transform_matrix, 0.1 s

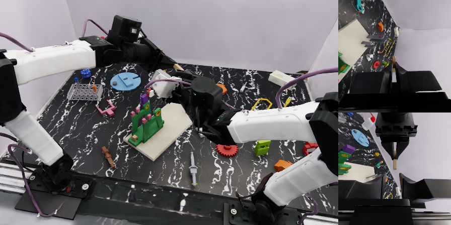R 277 -27 261, 84 53 2, 24 -41 88, 42. L 336 23 275, 73 -53 -43, 22 -41 88, 8. Camera -351 -97 716, 71 13 -69, 18 -98 0
right matrix: -0.479 0.240 0.845 0.277 0.736 -0.415 0.535 -0.027 0.478 0.878 0.022 0.261; gripper: 0.042
left matrix: 0.646 0.220 0.731 0.336 0.740 -0.414 -0.530 0.023 0.186 0.883 -0.430 0.275; gripper: 0.008

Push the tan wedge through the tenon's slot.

right matrix: -0.477 0.238 0.846 0.279 0.736 -0.418 0.532 -0.027 0.480 0.877 0.024 0.262
left matrix: 0.645 0.223 0.731 0.336 0.741 -0.416 -0.527 0.024 0.186 0.882 -0.434 0.274; gripper: 0.000
